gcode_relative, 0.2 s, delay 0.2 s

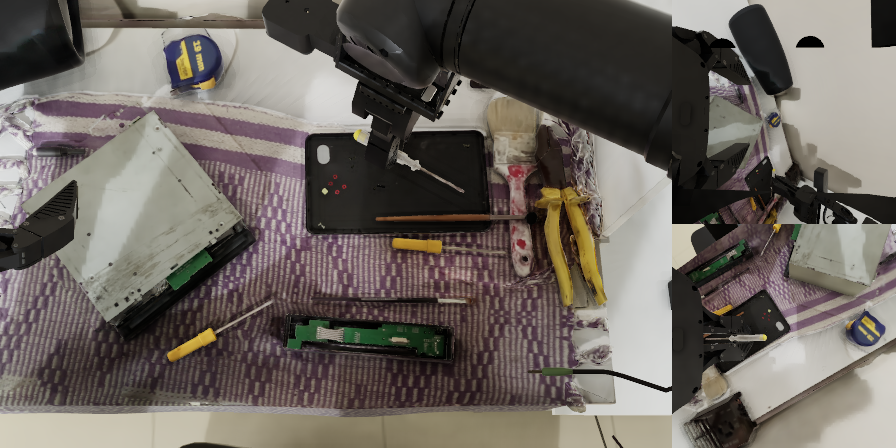R 482 9 49, 0 0 -100, 93 -37 0, 12. L 375 334 151, 78 -23 -58, -27 -96 2, 108. Camera 157 18 797, 29 4 -95, 15 -99 0

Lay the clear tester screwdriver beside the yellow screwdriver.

T1 G91 G1 X-16.1 Y-10.5 Z3.2 A0.0 B0.0 C-4.4 S0.0
